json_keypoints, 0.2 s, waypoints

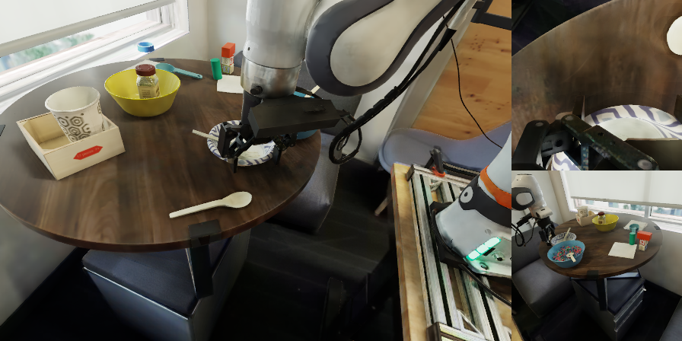R 476 113 24, 2 0 -100, 74 67 2, 87. Camera 371 508 379, 19 -72 -67, -94 -34 10
{"arm": {"points": [473.0, 112.9, 144.4, 436.0, 77.1, 23.5, 515.2, 149.2, 25.4]}}

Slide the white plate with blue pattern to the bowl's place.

{"arm": {"points": [546.6, 64.1, 144.4, 502.0, 34.3, 24.6, 590.5, 93.8, 24.3]}}
